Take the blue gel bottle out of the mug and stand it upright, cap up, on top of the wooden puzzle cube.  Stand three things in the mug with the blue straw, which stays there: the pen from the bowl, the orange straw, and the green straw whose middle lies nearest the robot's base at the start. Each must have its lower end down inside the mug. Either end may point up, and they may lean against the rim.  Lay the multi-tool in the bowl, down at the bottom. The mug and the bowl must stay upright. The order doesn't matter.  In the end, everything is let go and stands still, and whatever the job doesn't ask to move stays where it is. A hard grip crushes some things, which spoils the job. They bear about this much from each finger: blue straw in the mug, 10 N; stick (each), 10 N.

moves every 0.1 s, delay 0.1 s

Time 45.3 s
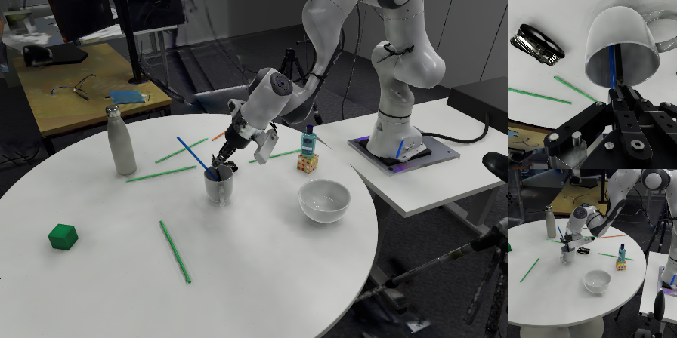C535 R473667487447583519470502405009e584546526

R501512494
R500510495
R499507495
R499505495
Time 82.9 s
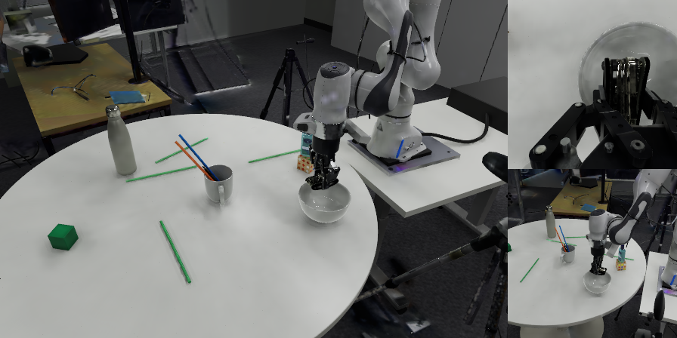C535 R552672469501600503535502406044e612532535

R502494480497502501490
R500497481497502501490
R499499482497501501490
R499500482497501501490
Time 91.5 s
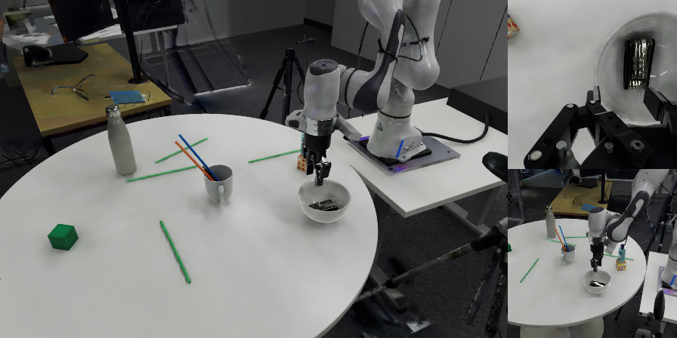C535 R546671477504600503532502405057e610532537

R491496530501496491500
R487494534501496490500
R490494524500497491500
R488493524500497491495
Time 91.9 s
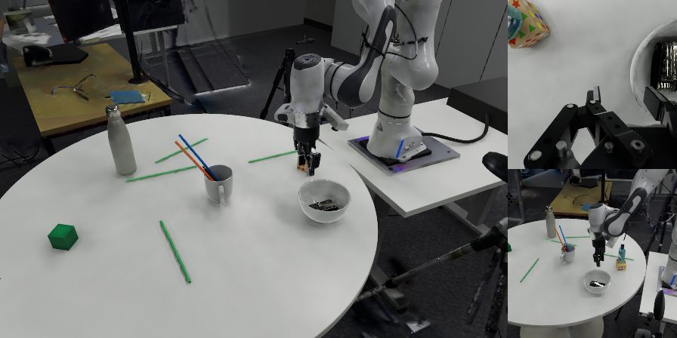C535 R541671489509599506533503406057e610531539

R486493524500497491495
R483493529500497490500
R486495521499497491500
R484497523500497491500
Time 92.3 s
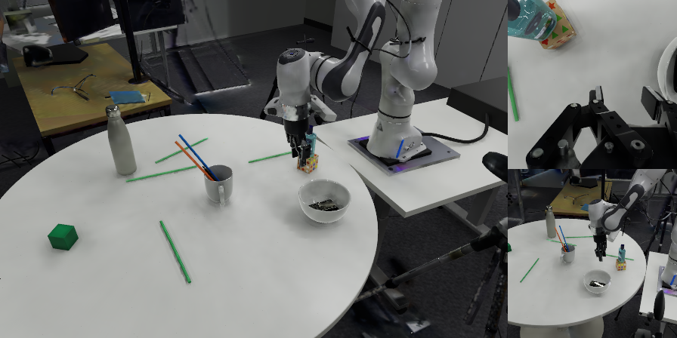C535 R537669499514599507533503406051e609531541

R482499524500496490500
R479501529501496490500
R481502522500496491500
R480505523500496490500
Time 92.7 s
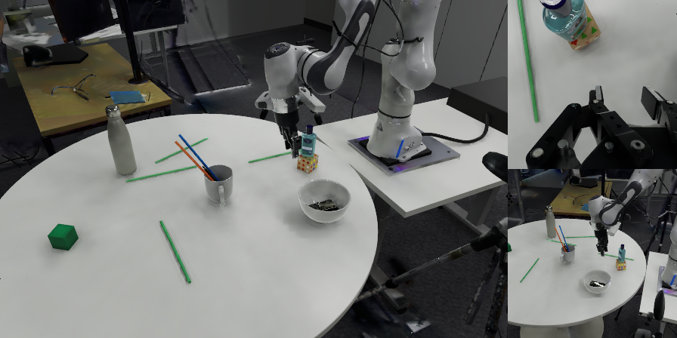C535 R532668509519598509533502406051e607532543

R479507526501496490500
R476508530501495489500
R479507522500496491500
R478510523500496490500
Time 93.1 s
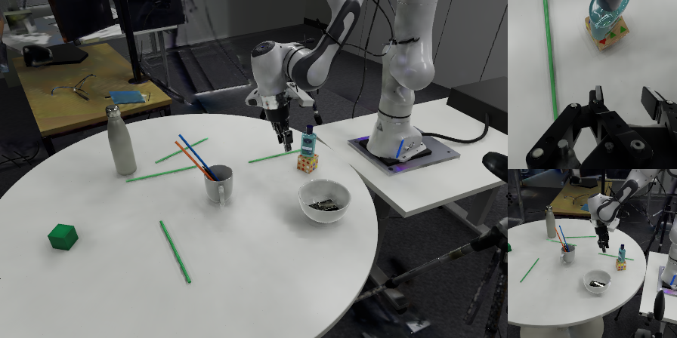C535 R527669519524597511534502406051e601533544

R478512526501496490500
R475513531501495489500
R479512523500496491500
R478517523500496491500
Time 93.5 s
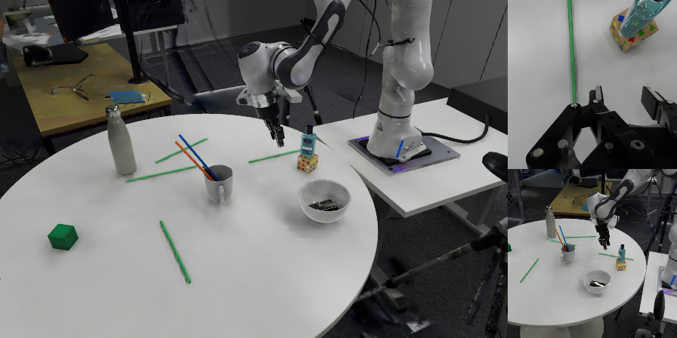C535 R522671529529595513535503406051e595536546

R479521524500496490500
R478523525501496490500
R481521520500496490500
R483524514500496491500
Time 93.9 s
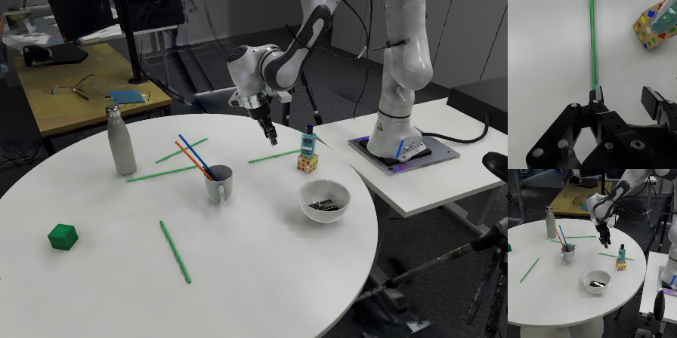C535 R517676538533593515536503407051e587539548

R487525508500496492500
R489524505500496492500
R491522503499497492500
R491519502499497493500
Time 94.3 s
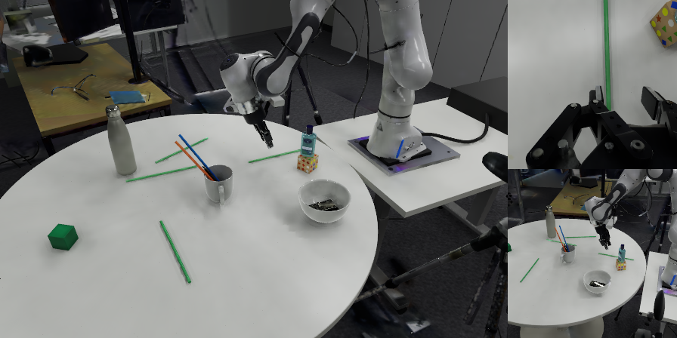C535 R515682541537591517536502407051e581543549

R492517502499497494500
R493513501499497494500
R494512499499497495500
R495512498499497495500
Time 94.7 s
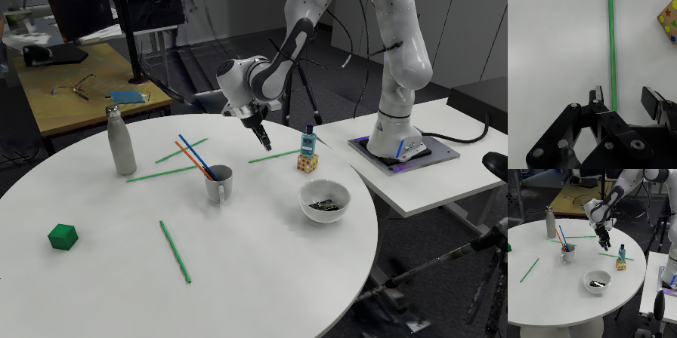C535 R514685542539591517536502407051e577546550

R496513498499496495500
R496513498499496495500
R496512497499497495500
R496509497499497496500
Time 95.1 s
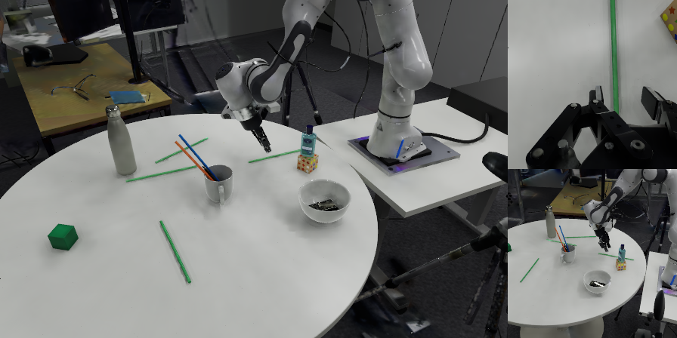C535 R514687543540590517537502407051e576547550

R496507497499497496500
R496506497499497496500
R496505497499497496500
R496505497499497496500
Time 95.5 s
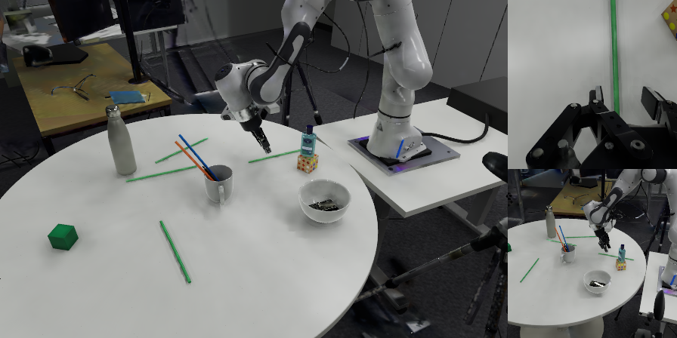C535 R514687543540590517537501407051e575548550

R497505497499497497500
R498504497499498498500
R499503498
hold
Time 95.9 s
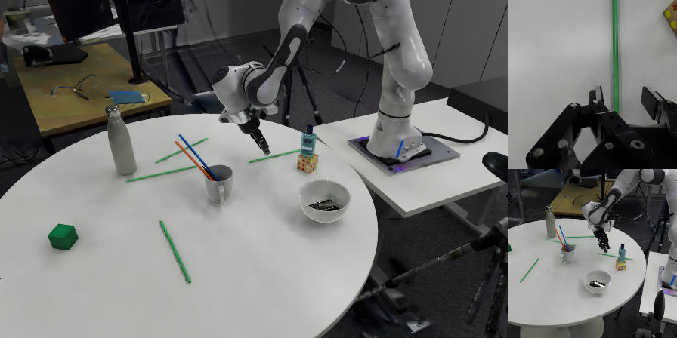C535 R513689542542589517539499408051e573549550

hold
R501498500
R501498500
R501498500
R501498500
R501498500
R501498500
R501498499
R501498499
R501498499
R501498499
R502498500
R502499500
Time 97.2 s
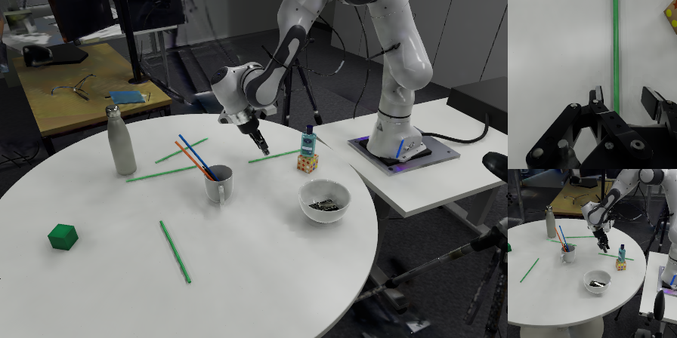C535 R512689542542589517539500408051e572550549

R503500500
R503500500
R503500500
R503500500
R502500500
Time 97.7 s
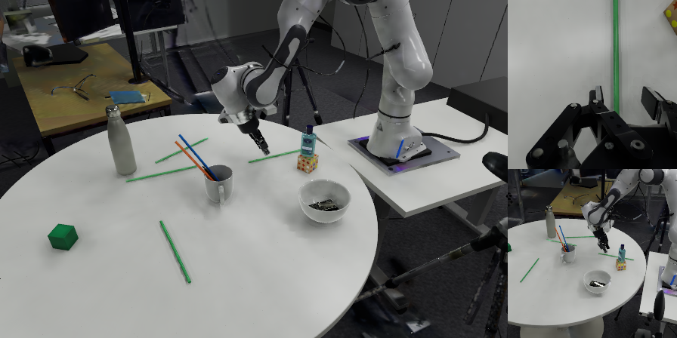C535 R513689542542589518539500408051e573549549

hold
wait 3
R499505499
R499509500500499500500
R499514500
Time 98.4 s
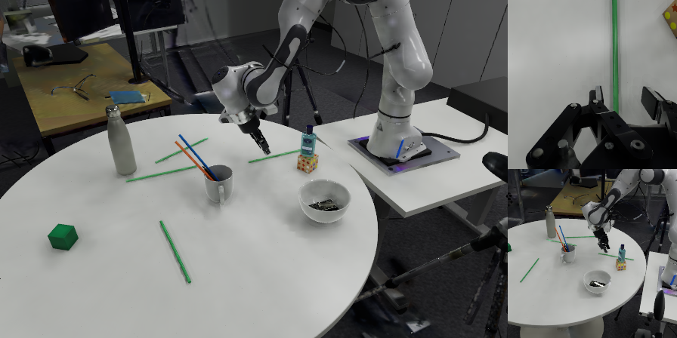C535 R513689542542589517539499408051e573549549

R498517500
R496519500
R494520499
R493521499
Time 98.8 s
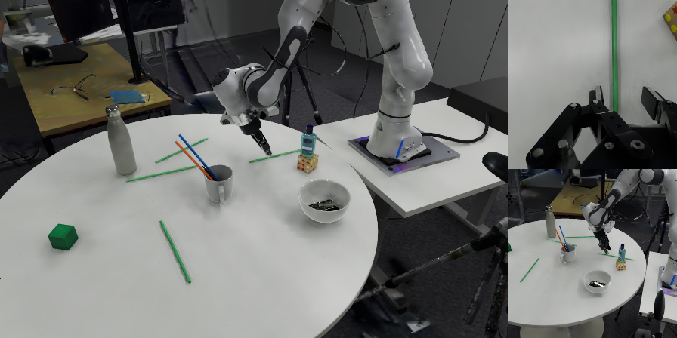C535 R515690542543588517539499408051e572550549

R493521499
R492519499
R492517500
R492515500
